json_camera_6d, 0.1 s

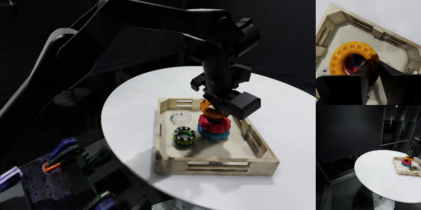R 182 20 479, 35 71 61, 42 46 -78, 13. Camera 367, -1 -85 -52
{"arm": {"position": [0.182, 0.020, 0.479], "rotation": [0.837, -0.529, 0.142, 0.423, 0.460, -0.781], "gripper": 0.013}}

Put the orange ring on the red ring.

{"arm": {"position": [0.186, 0.031, 0.488], "rotation": [0.838, -0.528, 0.137, 0.418, 0.460, -0.784], "gripper": 0.008}}
